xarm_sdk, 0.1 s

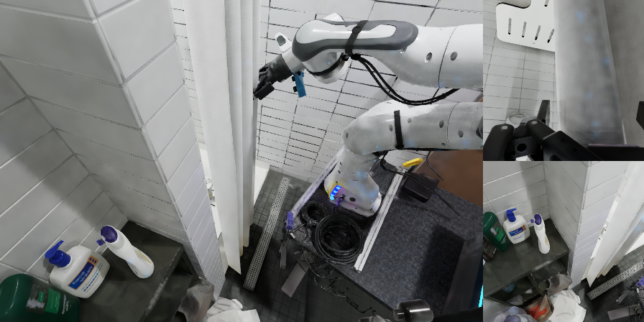R 411 119 365, 61 42 -67, -56 83 1, 84. Camera -18 690 838, 40 -50 -76, -78 -62 0
arm.set_servo_cartesian([410.8, 118.7, 364.7, 179.4, 47.9, -146.4])
arm.set_gripper_position(848)

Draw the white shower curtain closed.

arm.set_servo_cartesian([411.1, 117.8, 364.6, 179.7, 47.9, -146.0])
arm.set_gripper_position(818)
